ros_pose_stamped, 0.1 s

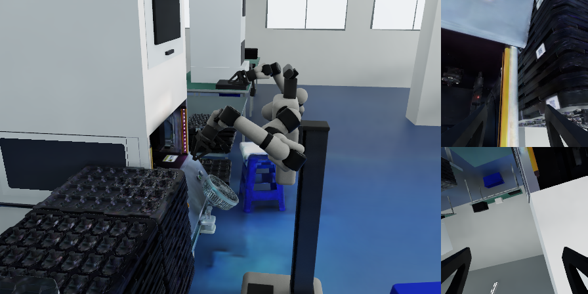R 280 -248 397, 93 -1 -38, 12 95 28, 89. L 359 397 230, 54 20 -82, -35 94 0, 55. Camera 66 1790 782, 13 -93 -34, -99 -13 0
right_pose: {position: {x: 0.2801, y: -0.2476, z: 0.3966}, orientation: {x: 0.130, y: 0.819, z: 0.081, w: 0.553}}
right_gripper: {position: 0.0889}
left_pose: {position: {x: 0.3587, y: 0.3973, z: 0.2295}, orientation: {x: -0.168, y: 0.938, z: 0.054, w: 0.297}}
left_gripper: {position: 0.0552}

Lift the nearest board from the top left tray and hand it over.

right_pose: {position: {x: 0.2802, y: -0.2477, z: 0.3967}, orientation: {x: 0.130, y: 0.819, z: 0.081, w: 0.553}}
left_pose: {position: {x: 0.3703, y: 0.4381, z: 0.2663}, orientation: {x: -0.208, y: 0.930, z: 0.072, w: 0.295}}
left_gripper: {position: 0.0558}
